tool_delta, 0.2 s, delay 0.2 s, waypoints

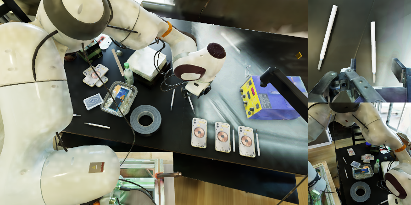R 222 743 402, 0 100 3, 99 -1 15, 60. Camera 809, 3 90 44, 100 -4 0

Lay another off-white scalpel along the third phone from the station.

R500508511501496494499
